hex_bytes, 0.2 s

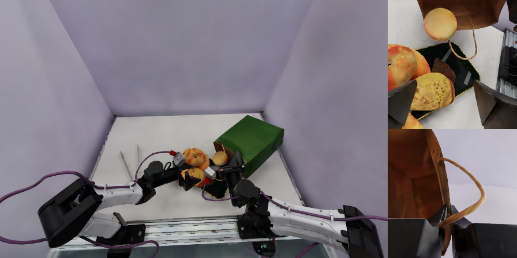R 180 565 342, -9 -1 100, -14 -99 -3, 8. L 0 678 311, 90 16 41, 44 -27 -86, 86. Camera 819, 0 76 65, 100 0 0

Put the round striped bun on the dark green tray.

72D8128A883586C8F9FFF85781691794080F78A000
